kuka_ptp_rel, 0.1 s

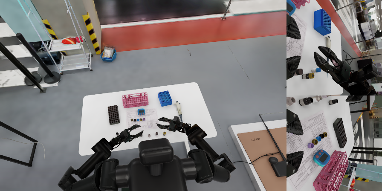R joints 5 -43 17 -112 -24 14 34, 429 -98 102, 48 80 -37, 86 -51 1, 35. L joints 10 60 -23 -129 24 7 -18, 361 52 163, 45 -83 -32, -89 -41 -20, 35. Camera -100 46 1366, 54 -3 -84, -10 -99 -3

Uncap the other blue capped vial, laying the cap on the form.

R: PTP_REL {A1 2.34, A2 -0.60, A3 -1.42, A4 -0.91, A5 -0.38, A6 -0.56, A7 -0.89}
R: GRIP(35.1)
L: PTP_REL {A1 -1.58, A2 -0.04, A3 -0.39, A4 1.42, A5 -0.64, A6 -1.17, A7 -2.14}
L: GRIP(34.9)
